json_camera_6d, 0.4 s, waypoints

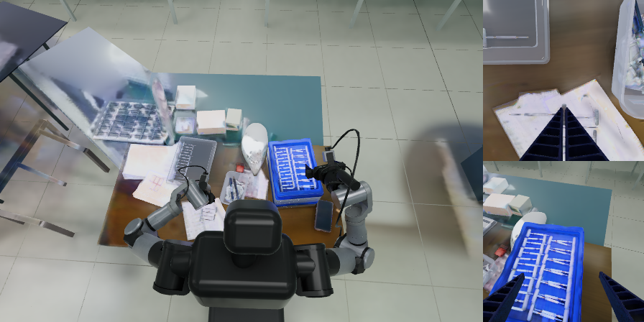R 336 7 1189, -19 -44 88, 97 -22 10, 103. L -185 196 1390, 5 17 98, 99 14 -8, 5. Camera 1381, -1 -46 -89
{"right": {"position": [0.336, 0.007, 1.189], "rotation": [-0.147, -0.870, -0.470, 0.970, -0.219, 0.102], "gripper": 0.103}, "left": {"position": [-0.185, 0.196, 1.390], "rotation": [0.149, -0.976, 0.161, 0.988, 0.138, -0.076], "gripper": 0.005}}

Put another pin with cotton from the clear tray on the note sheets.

{"right": {"position": [0.336, 0.007, 1.189], "rotation": [-0.147, -0.870, -0.470, 0.970, -0.219, 0.102], "gripper": 0.103}, "left": {"position": [-0.150, 0.305, 1.363], "rotation": [0.160, -0.975, 0.156, 0.985, 0.149, -0.082], "gripper": 0.000}}
